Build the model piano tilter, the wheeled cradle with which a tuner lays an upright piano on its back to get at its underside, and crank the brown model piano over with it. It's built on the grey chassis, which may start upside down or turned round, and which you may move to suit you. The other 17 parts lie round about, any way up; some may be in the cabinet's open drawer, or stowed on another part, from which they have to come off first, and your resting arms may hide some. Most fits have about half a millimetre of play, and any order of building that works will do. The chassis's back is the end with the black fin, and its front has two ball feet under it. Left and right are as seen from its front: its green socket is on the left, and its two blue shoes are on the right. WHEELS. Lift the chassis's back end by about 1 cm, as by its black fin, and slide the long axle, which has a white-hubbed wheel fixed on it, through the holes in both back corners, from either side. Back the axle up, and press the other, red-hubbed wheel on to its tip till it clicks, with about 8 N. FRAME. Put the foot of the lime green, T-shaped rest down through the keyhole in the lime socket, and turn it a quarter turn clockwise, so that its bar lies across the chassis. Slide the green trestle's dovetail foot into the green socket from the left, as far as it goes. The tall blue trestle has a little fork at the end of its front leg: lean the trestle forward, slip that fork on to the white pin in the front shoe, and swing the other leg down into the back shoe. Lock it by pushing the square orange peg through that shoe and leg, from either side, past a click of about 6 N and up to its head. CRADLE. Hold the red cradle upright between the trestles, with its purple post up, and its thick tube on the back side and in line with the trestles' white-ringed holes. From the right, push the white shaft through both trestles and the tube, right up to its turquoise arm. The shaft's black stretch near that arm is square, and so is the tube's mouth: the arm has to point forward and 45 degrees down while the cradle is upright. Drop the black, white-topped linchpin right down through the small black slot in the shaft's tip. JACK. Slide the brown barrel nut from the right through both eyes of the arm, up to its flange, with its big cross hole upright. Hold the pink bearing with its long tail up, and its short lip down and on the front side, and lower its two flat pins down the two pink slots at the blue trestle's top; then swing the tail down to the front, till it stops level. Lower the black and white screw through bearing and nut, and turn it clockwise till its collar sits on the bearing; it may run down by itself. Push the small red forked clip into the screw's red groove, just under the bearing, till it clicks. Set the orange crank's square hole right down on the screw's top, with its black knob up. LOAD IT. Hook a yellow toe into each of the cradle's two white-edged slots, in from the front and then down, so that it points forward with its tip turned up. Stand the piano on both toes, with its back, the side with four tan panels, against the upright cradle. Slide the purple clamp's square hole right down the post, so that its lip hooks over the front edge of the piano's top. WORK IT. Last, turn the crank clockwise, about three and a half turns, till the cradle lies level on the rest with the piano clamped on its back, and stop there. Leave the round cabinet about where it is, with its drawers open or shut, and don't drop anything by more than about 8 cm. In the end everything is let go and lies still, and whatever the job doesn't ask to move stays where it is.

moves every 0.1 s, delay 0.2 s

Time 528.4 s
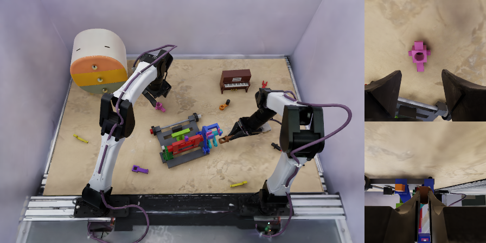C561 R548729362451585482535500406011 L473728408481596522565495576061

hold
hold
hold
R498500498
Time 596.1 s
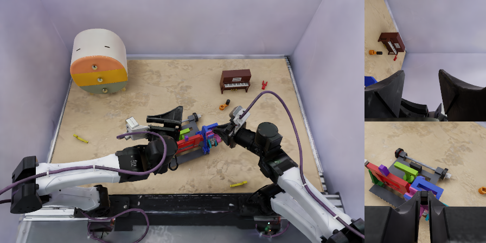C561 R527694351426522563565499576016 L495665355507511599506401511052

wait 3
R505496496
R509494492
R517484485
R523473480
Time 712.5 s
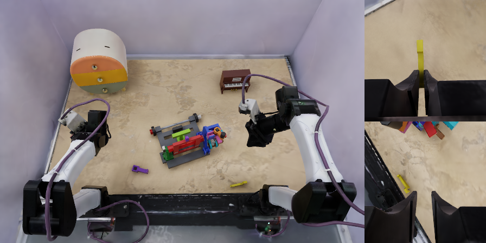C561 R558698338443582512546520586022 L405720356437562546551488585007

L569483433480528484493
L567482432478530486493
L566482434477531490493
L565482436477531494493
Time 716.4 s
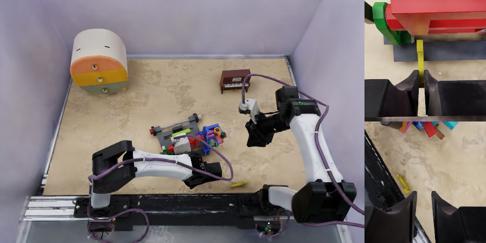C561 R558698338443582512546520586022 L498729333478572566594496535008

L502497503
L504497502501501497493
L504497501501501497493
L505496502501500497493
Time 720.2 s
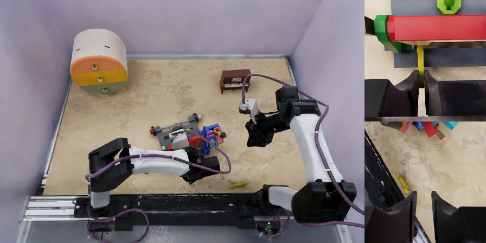C561 R558698338443582512546520586022 L497729336479573565593495536008

L498500502
L498500502
L499500502
L499500502
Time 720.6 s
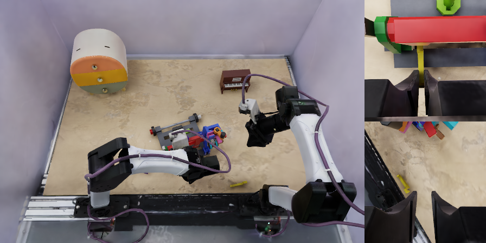C561 R558698338443582512546520586022 L497729336479573565593495535007

L499501502
L499501502
L499501502
L499501502
L499500502
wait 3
L500501499
L501501497499500500493
L501501496
L501500495
L501500495
L501500496
L501500496
L501501496
L501500496
L501500496
L501500496
L500500496
L500500496
L500500496
L500500497
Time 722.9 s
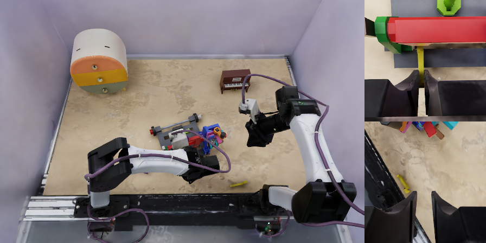C561 R558698338443581512546520586022 L497729336479573565593495536008

L500500498
L501500498
L501500498
hold
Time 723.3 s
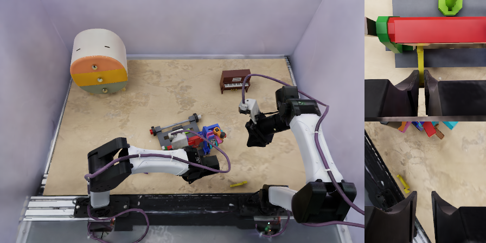C561 R558698338443581512546520586022 L497729336478574564593495536008

hold
hold
L503500501
L504500502
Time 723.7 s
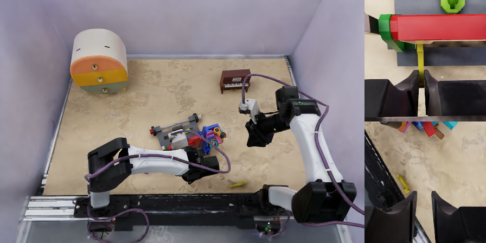C561 R558698338443581512546520586022 L496729335477574563593497536008

L504500502
L504500502
L504500502
L504500502
L503500502
L502500501
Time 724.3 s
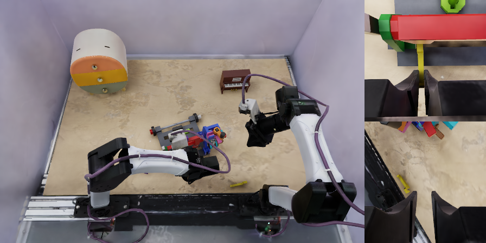C561 R558698338443581512546520586022 L497729335478574563593497536008

hold
hold
hold
hold
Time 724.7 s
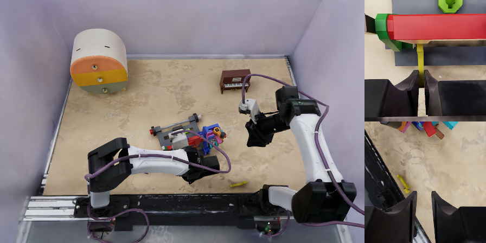C561 R558698338443581512546520586022 L497729335479574564593495536008

hold
L499500499500501500493
hold
L499500500
L497500502
L496500503
L496500504
L494500504
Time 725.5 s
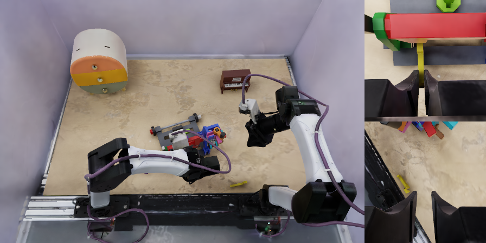C561 R558698338443581512546520586022 L498729335480574564593494536008

L494500504
L494500503
L493500503
L493500503
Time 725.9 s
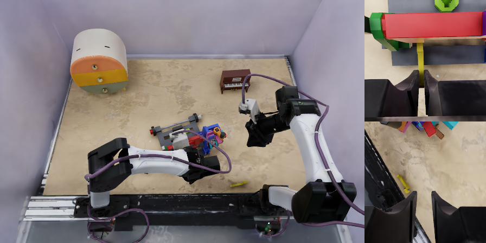C561 R558698338443581512546520586022 L498729335480574564593494535008

L493500503
L493499503
L495499502
L497497502
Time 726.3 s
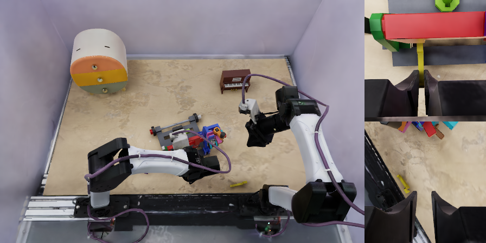C561 R558698338443581512546520586022 L498729335480574564594495535008

L498497501
L498497501
L499498501
L498499501
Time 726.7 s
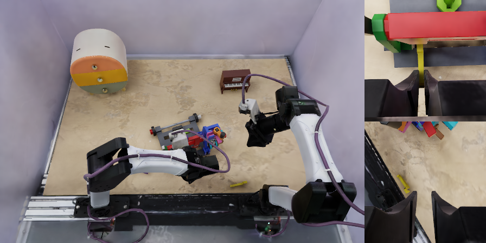C561 R558698338443581512546520586022 L497729336480574564594495534007

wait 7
L499500499
L500500498
L499500497
L499500497
L498500498
L498500499
L497500500
L497500500
hold
hold
L499502499
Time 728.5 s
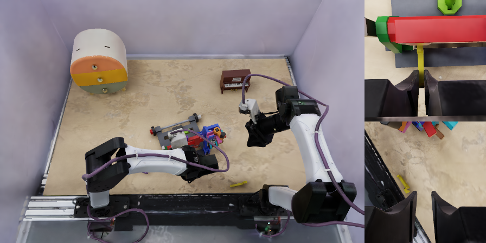C561 R558698338443581512546520586022 L497729336480575564593495535008

L500502499
L500502499
L500502499
L499502499
L499502499
L500502499
L499502499
L499502499
L499502499
L499502499
L500502499
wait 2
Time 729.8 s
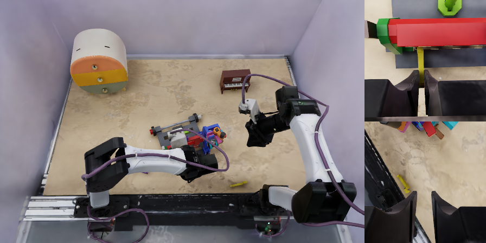C561 R558698338443581512546520586022 L497728336480574564593494535008

hold
hold
hold
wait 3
L500500499
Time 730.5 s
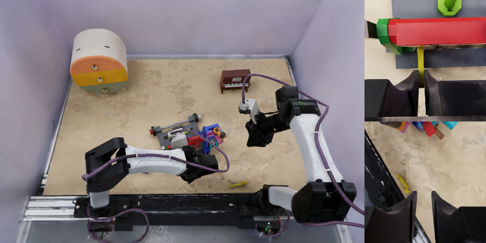C561 R558698338443581512546520586022 L497728336480574565594495535008

hold
L500499500
L499499501
L499499502
L499499503
L499499503
L499499503
L499499503
L499499503
L499499503
L499499503
L499499503
L499499502
hold
L501499497
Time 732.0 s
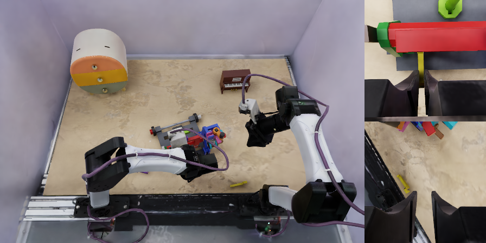C561 R558698338443581512546520586022 L496728337479574564593495535008

L502499497
L502499497
L502499497
L501499497
L501499497
L501499497
L501499498
hold
L501500499
L501500500
L501500501
L501500502
L501501502
L502502502
L502504502
